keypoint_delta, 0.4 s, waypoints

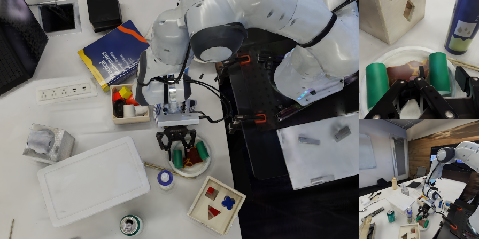R -4 1349 249, 7 53 -85, -100 0 -9, 52. Camera 1379, 0 96 28, 100 0 0

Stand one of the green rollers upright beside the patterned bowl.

R500497501495500499504500500
